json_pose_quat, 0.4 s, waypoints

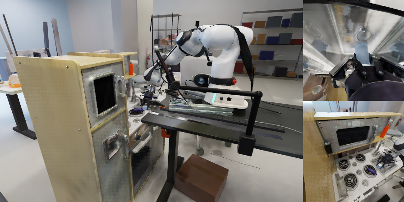R 562 -135 -34, -6 62 -78, -100 -9 0, 44. Camera -58 940 523, 43 -83 -36, -89 -46 -1
{"arm": {"position": [0.562, -0.135, -0.034], "rotation": [0.221, -0.698, 0.637, 0.243], "gripper": 0.044}}

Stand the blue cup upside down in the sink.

{"arm": {"position": [0.562, -0.137, -0.031], "gripper": 0.004}}
